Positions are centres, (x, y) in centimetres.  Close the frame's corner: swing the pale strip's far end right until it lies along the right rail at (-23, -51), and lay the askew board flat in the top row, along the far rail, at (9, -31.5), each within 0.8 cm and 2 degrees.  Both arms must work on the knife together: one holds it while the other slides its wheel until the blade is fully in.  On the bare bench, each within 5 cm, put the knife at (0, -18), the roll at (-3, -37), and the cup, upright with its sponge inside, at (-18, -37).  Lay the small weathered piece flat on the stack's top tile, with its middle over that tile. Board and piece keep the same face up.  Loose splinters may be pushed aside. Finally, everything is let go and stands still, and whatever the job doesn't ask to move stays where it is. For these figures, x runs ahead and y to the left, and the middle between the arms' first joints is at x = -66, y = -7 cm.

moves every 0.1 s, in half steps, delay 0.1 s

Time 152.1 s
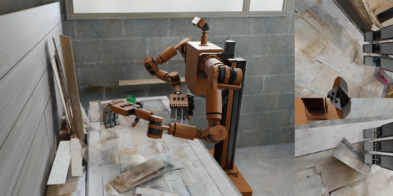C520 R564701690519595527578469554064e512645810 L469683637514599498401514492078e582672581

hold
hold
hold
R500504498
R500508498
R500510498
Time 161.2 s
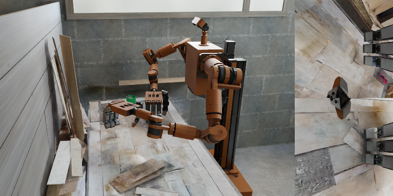C520 R524706720520595526577469555064e512636850 L469683637514599498401514492078e582672581

R480502514
R480502514
R480502516502498502500
R482502514
R485500512
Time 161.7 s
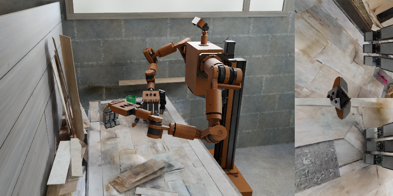C520 R518706724519595526577469556064e513635853 L469683637514599498401514492078e582672581

R485500512
R485502512500498500500
R485502510
R487502511
R489500509
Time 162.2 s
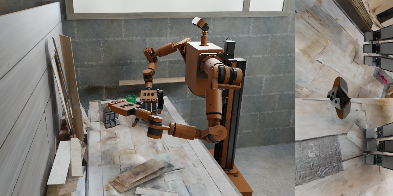C520 R515706727519595526576469557064e513634855 L469683637514599498401514492078e582672581

R489500509
R489500507
R491502507
R491502507
R493502505
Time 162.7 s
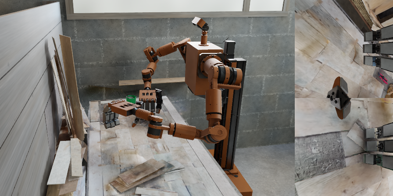C520 R513706729519595526576469557064e514634856 L469683637514599498401514492078e582672581

R494500503
R494500503
R494500503
R495502506
R495502506500498500500
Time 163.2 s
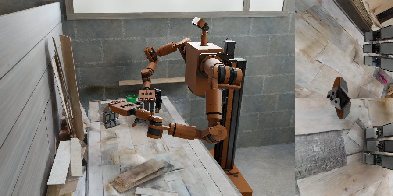C520 R511706730519595526576469557064e514634857 L469683637514599498401514492078e582672581

R496502504
R496500504
R496500504
R494500503
R494502503
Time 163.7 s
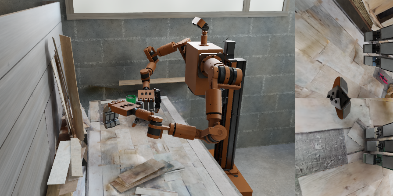C520 R510706731519595526576469558064e514633857 L469683637514599498401514492078e582672581

R496502504
R496502504
R496500504
R496500504
R496502502
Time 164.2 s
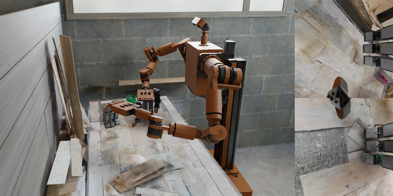C520 R509706731519595526576469558064e514633857 L469683637514599498401514492078e582672581

hold
hold
hold
R491498507499496510500
R482496514500494520500
R478498516501496514500
